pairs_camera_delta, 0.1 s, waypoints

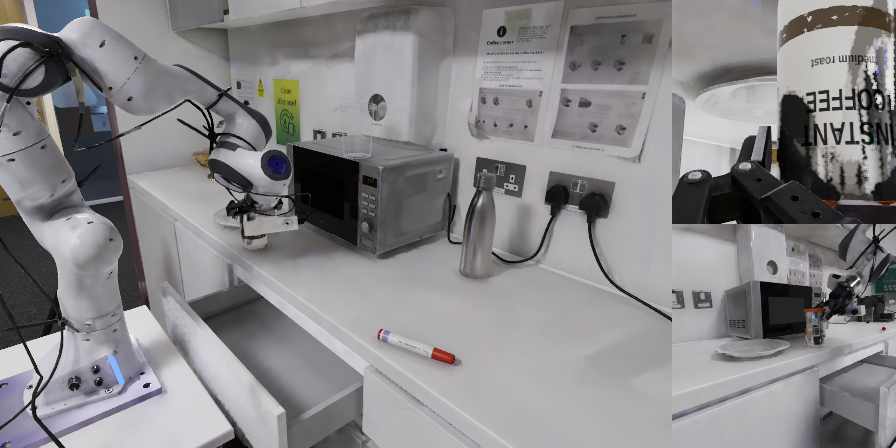R -237 -26 1191, -33 28 90, -92 13 -38, 88. Camera 483, 0 -94 -35

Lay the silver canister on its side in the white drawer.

position x=+3 y=-2 z=+1 rotation rx=+0.0 ry=+0.0 rz=+0.1
